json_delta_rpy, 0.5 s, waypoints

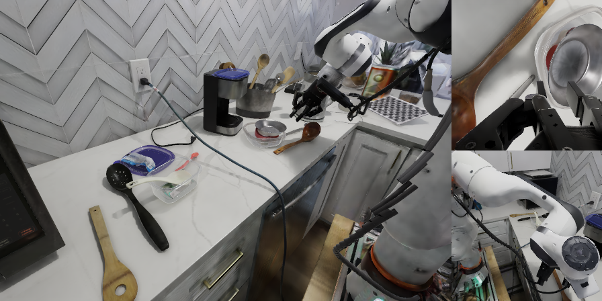R 419 -380 119, 41 27 -87, 73 47 50, 29. Camera 157 495 478, 48 -70 -53, -80 -59 5

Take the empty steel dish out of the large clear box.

{"arm": {"position": {"x": 21.6, "y": 12.4, "z": -48.0}, "rotation": {"roll": 0.0, "pitch": 0.0, "yaw": -0.1}}}
